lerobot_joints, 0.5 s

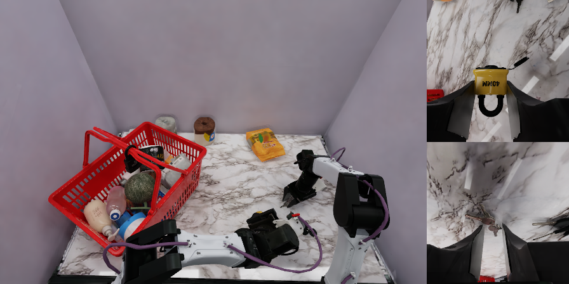R joints -3 119 83 -55 -1 62, 362 -287 14, -2 2 -100, -90 -43 1, 28. L joints -75 116 79 -6 -42 10, 241 -137 100, 78 -35 -51, -62 -54 -57, 44. Camera -79 30 826, 70 1 -72, 2 -100 1
{"right_j1.pos": -3.5, "right_j2.pos": 118.8, "right_j3.pos": 82.8, "right_j4.pos": -54.8, "right_j5.pos": -0.8, "right_j6.pos": 61.6, "right_grip.pos": 27, "left_j1.pos": -75.1, "left_j2.pos": 116.3, "left_j3.pos": 79.4, "left_j4.pos": -6.2, "left_j5.pos": -42.1, "left_j6.pos": 9.6, "left_grip.pos": 42}

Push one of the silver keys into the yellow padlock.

{"right_j1.pos": -3.2, "right_j2.pos": 119.8, "right_j3.pos": 84.3, "right_j4.pos": -55.7, "right_j5.pos": -1.3, "right_j6.pos": 58.7, "right_grip.pos": 27, "left_j1.pos": -75.1, "left_j2.pos": 116.3, "left_j3.pos": 79.4, "left_j4.pos": -6.2, "left_j5.pos": -42.1, "left_j6.pos": 9.6, "left_grip.pos": 29}
